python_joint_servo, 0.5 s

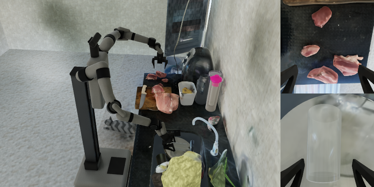R joints -26 32 -28 -66 52 31 10, 582 -302 75, 62 -2 -79, -3 -100 0, 73. L joints -54 78 -49 -95 3 4 -77, 428 398 304, 0 -13 -99, -100 -3 0, 89. Camera 504 -1525 1339, -10 82 -56, 99 13 0
right.servo_j([-0.451, 0.565, -0.485, -1.145, 0.916, 0.543, 0.178])
right.gripper.move(0.073)
left.servo_j([-0.934, 1.355, -0.856, -1.659, 0.055, 0.070, -1.339])
left.gripper.move(0.089)

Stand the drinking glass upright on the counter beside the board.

right.servo_j([-0.476, 0.499, -0.464, -1.051, 0.856, 0.524, 0.135])
right.gripper.move(0.074)
